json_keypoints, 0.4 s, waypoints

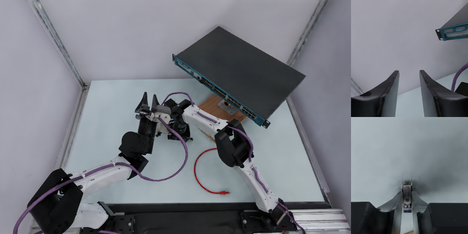R 368 -1 15, -1 15 -99, 100 8 0, 12. L 362 119 348, 90 -18 40, 3 -88 -47, 29. Camera -124 20 925, 56 2 -83, -2 -100 -3
{"right": {"points": [369.6, -18.6, 133.1, 352.3, -1.8, 14.5, 384.4, 0.6, 14.5]}, "left": {"points": [253.8, 140.4, 300.8, 362.6, 97.3, 336.8, 361.1, 140.8, 359.8]}}

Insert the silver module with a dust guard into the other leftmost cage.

{"right": {"points": [369.1, -19.6, 156.4, 357.6, -2.4, 37.8, 377.5, -0.9, 37.8]}, "left": {"points": [252.5, 138.0, 297.6, 361.9, 88.4, 330.2, 359.3, 146.6, 360.9]}}
